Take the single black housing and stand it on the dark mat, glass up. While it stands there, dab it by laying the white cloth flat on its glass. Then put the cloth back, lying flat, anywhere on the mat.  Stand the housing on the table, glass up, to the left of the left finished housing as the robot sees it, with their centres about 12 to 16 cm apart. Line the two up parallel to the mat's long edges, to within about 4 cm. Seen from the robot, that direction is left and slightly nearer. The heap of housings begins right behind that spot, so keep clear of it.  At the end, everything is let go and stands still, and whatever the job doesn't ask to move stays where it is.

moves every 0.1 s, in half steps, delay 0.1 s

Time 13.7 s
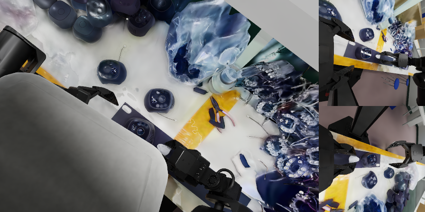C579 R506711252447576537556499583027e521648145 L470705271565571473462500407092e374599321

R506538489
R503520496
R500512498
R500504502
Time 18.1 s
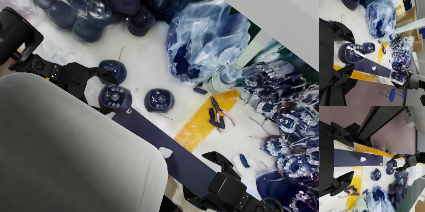C579 R525696238447577536556500583093e528637134 L470702290570569485479500402083e386586331

L407510604501488504490
L404508608501486504490
L404508610503488505490
L406506608503490505490
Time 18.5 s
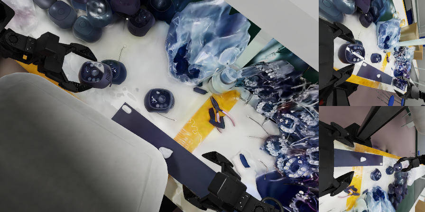C579 R525696238447577536556500583093e528637134 L455702308571569490487499401083e391578333

L413522602504492503490
L419538593
L446542561
L473540536
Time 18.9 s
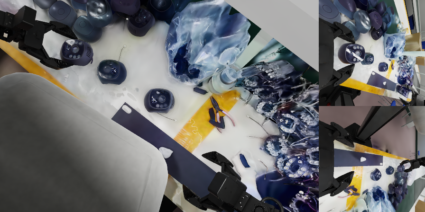C579 R525696238447577536556500583093e528637134 L436707329571571494492500400083e386581331

L495522515
L500506508
hold
hold
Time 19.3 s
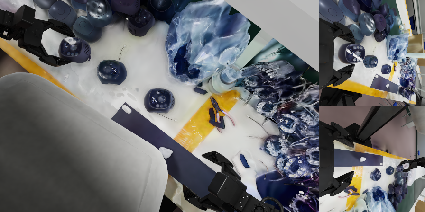C579 R525696238447577536556500583093e528637134 L434710332571571495492500400083e383585329

hold
L500510502
L500520502
L500534500
L502542500
L504534503
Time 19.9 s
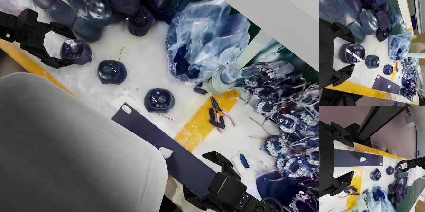C579 R525696238447577536556500583093e528637134 L434715332570571494492500400083e380589327

L505522507
L505512507
L503506505
L502502502
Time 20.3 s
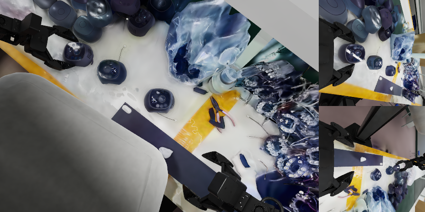C579 R525696238447577536556500583093e528637134 L434720332570571495493500400083e375595323

hold
hold
hold
L502500500500498500514
L502500500500498500510
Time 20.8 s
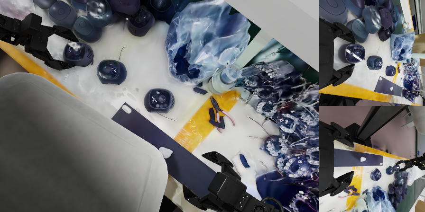C579 R525696238447577536556500583093e528637134 L434720332570571495493500400083e375595323

L500490500498500500508
L496480499
L480446498
L466418498
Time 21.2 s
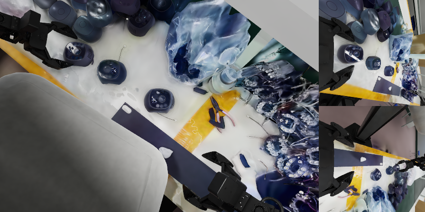C579 R525696238447577536556500583093e528637134 L435716333572570495493500400092e378591325

L440414497
L424420494
L435444498
L455464502
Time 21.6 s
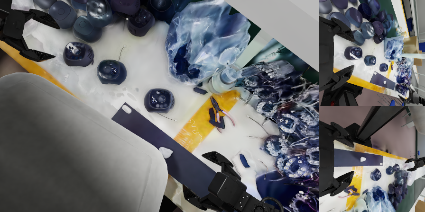C579 R525696238447577536556500583093e528637134 L426700333572569495493500400092e387580332

L479484502
L491498502
hold
hold
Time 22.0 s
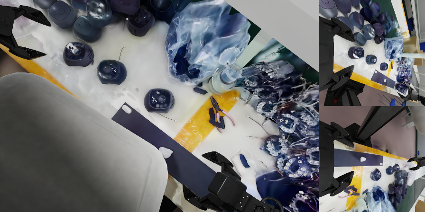C579 R525696238447577536556500583093e528637134 L421695333571570494493499400092e389577332

hold
hold
hold
hold
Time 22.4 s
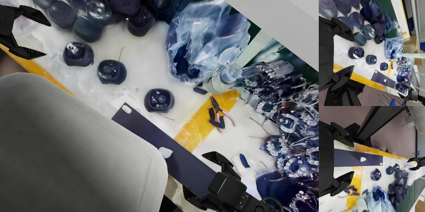C579 R525696238447577536556500583093e528637134 L421695333571570494493499400092e389577332

hold
hold
hold
hold
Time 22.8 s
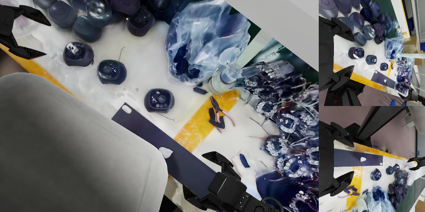C579 R525696238447577536556500583093e528637134 L421696333571571495493500400092e389577332

hold
hold
hold
hold
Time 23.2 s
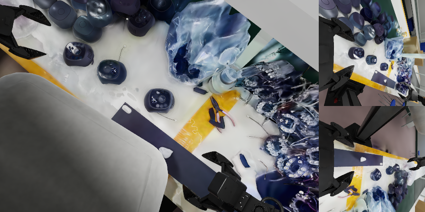C579 R525696238447577536556500583093e528637134 L421696333571571495493500400092e389577332

done
